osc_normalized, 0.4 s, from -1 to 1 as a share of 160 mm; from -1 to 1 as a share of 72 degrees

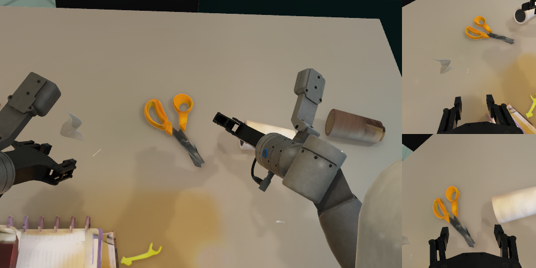R 540 4 98, 73 22 -65, -20 -84 -51, 72. L 447 302 153, 59 -42 -69, -57 -82 0, 41. Camera -1 194 854, 57 -13 -81, -8 -99 11

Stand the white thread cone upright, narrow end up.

[0.000, -0.165, 0.041, 0.139, 0.100, -0.139, -1.00, 0.000, 0.000, 0.000, 0.000, 0.000, 0.000, -0.15]
